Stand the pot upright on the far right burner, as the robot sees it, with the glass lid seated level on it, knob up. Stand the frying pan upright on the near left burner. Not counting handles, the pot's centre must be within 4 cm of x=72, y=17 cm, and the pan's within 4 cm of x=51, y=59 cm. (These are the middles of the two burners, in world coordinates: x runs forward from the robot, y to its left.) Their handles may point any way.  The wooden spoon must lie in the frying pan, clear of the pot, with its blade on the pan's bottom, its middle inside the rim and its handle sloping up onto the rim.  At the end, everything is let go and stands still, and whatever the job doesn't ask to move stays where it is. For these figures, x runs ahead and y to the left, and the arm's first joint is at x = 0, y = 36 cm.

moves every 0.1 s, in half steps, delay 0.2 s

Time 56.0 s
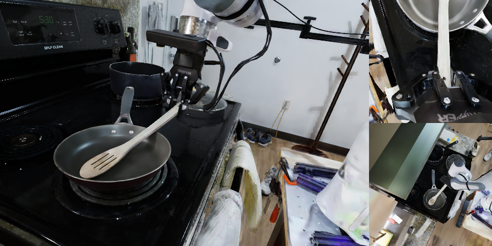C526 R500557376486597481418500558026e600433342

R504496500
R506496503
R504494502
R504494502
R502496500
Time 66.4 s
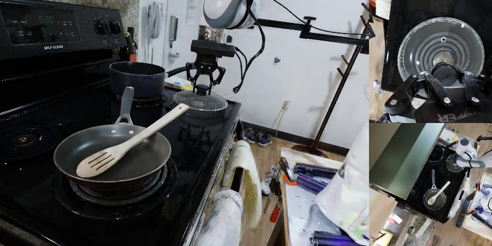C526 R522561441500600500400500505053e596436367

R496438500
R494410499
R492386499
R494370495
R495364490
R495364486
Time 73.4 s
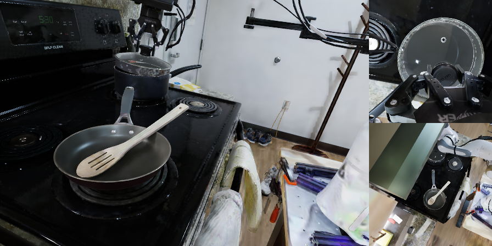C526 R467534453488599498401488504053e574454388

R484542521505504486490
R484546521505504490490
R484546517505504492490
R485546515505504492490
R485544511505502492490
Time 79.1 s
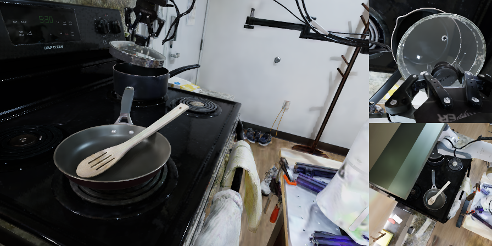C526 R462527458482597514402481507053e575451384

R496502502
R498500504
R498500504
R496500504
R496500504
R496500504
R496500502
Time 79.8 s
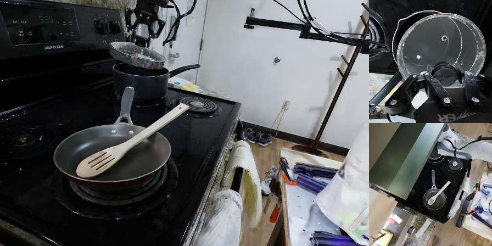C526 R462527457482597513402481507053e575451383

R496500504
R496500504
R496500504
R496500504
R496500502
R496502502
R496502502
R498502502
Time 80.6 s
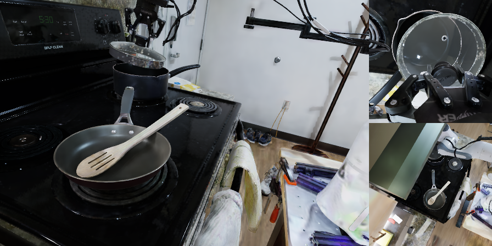C526 R462527457482597513402481506053e575451384

hold
hold
hold
hold
hold
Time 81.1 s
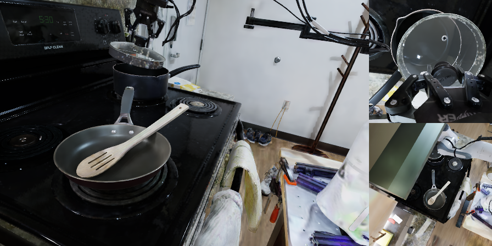C526 R461527457481597513402480506053e575451384

R507498493
R511496491
R515494489
R521496486
R527498484
R532500483
R532500483
R529500487
R527498488
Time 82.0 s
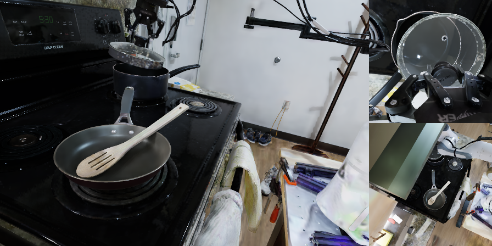C526 R462528456481597512402480506053e575451384

R525498490
R523496492
R521496492
R521498492
R517504489
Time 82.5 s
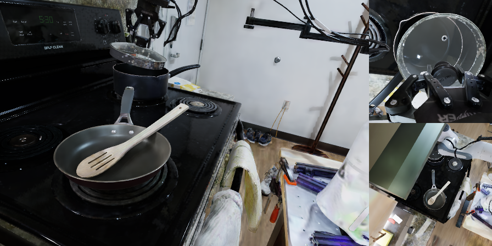C526 R463527456481597512402481506053e576450383

R511508491
R505508494
R498506500
R496504502
R496500504
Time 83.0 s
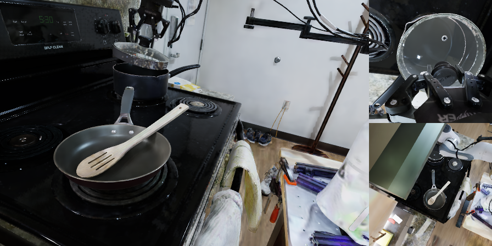C526 R466527454482597513402481506053e578448381

R496500504
R496500504
R494500503
R494500501
R494500501
R494500503
R496500504
R496500504
R496510504
R496520504
R496530502
R498536502
R506530501
R514522499
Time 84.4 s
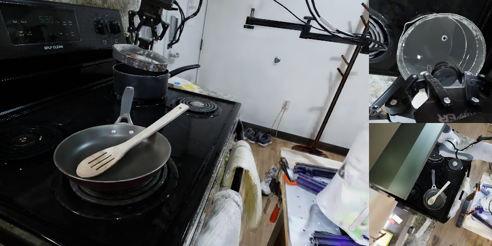C526 R465529455481597513402481506053e578448382

R522514498
R528510497
R531508495
R537506491
R537510491
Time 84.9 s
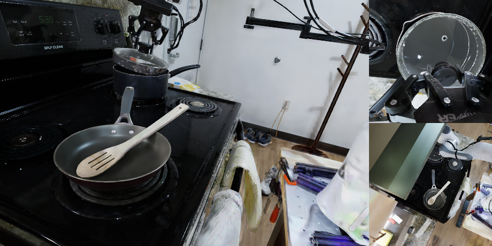C526 R465532456481597512402480507053e577449382

R535512491500500496490
R533514491501500494490
R529516491501500492490
R529516491501500492490
R527514492501500492490
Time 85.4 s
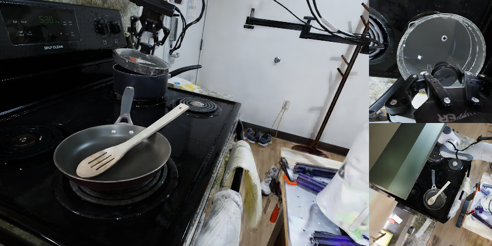C526 R467533455481597512402480507053e578448382

R525516494501500486490
R520520496502498482490
R518524496500498476490
R514524499502498472490
R508522505502500472490
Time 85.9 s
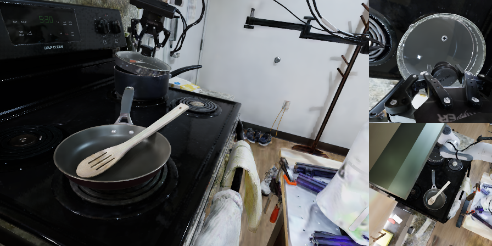C526 R468535454483598511402483506053e578449382

R503520508504502472490
R503522512504502476490
R501524512506504480490
R503524512505504484490
R505522512505504486490
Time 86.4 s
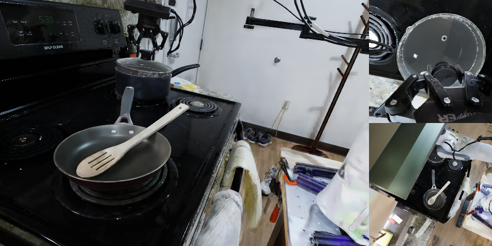C526 R468538453493599509400493504053e574452384

R505522510505504486490
R505528510507504487490
R505530510507504489490
R507530511507502489490
R509530509505502488490
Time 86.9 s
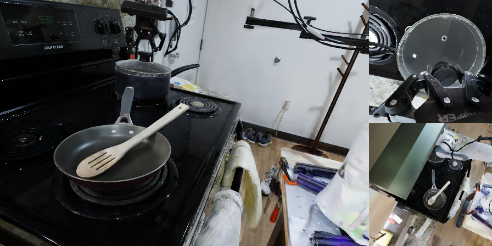C526 R467540453496599509400495504053e571455385

R509530509505502488490
R509528509505502488490
R509526509505502488490
R507522509505504492490
R507518507503502494490
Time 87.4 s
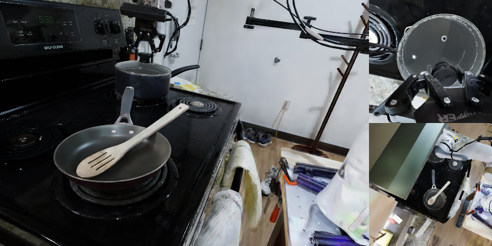C526 R467541454498599510400497504053e571455386

R509518507
R509518507
R509518507
R509518507
R509514507500502496525
R509512507500502496525
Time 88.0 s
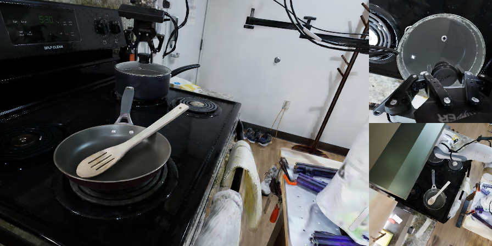C526 R466541454499599512400499504053e569456385

R509508507500502496525
R508502503500500496519
R504480498500500498511
R501460494
R503434488
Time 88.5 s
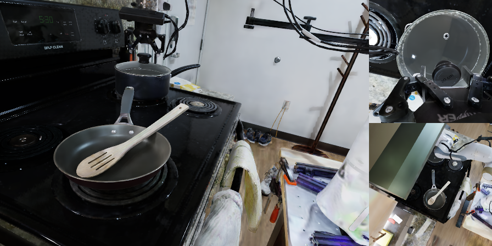C526 R467543455500599511400499505077e569457386

R503418484496500498500
R518408478490498497500
R531406471482498498500
R537418465478498502500
R539430465474496504500
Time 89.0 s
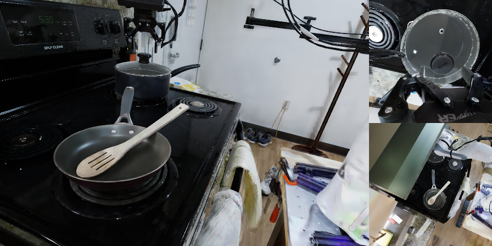C526 R467532456501599511400500507078e569457386

R531454471480496502500
R520472474484494503500
R510486473488494501500
R506492472490494501500
R506492474492494503500
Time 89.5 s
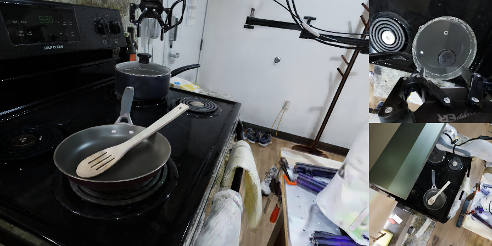C526 R471523455501600504400501508078e571455385

R506492476492496503500
R508492481494496501500
R511494487
R511496491
R509498493
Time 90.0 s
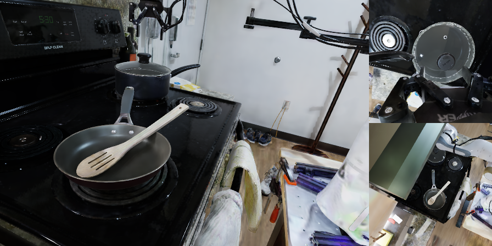C526 R471522452500600500400500505078e571455385

R507502495
R504502496
hold
hold
R498502504
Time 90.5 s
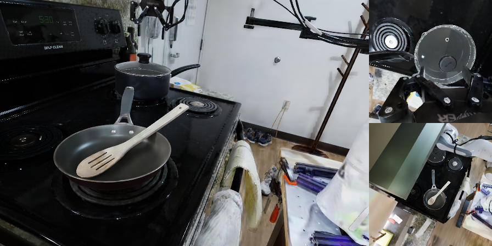C526 R472521451501600500400501505078e572453385

R495502506
R495500506
R496500504
R496500504
R496500504
R496500504
R498502502
R498502502
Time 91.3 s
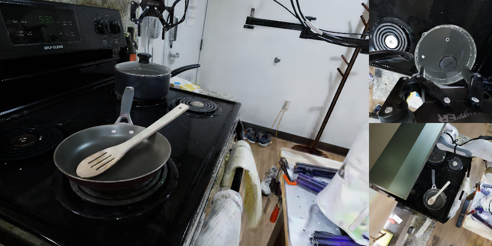C526 R472522451501600500400501505078e573453385

hold
hold
hold
hold
hold
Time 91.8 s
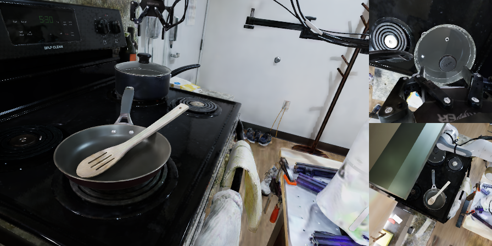C526 R472521451500600500400500505078e573453385

hold
hold
hold
hold
hold
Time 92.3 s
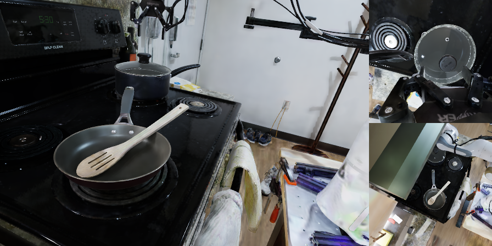C526 R472522451500600500400500505078e573453385

hold
hold
hold
hold
hold
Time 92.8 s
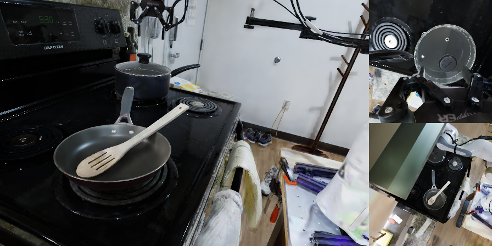C526 R472522451500600500400500505078e573453385

done
